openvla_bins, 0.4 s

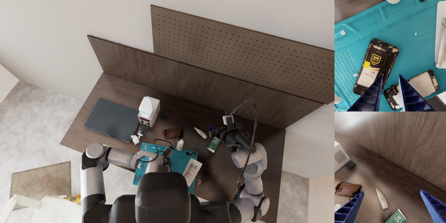R 275 59 1033, -22 -47 86, 96 -25 11, 103. L -18 324 1128, 18 24 95, 84 46 -27, 32. Camera 1216, 1 -42 -91

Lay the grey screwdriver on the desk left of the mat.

128 128 128 128 128 128 255 206 141 133 129 143 140 82
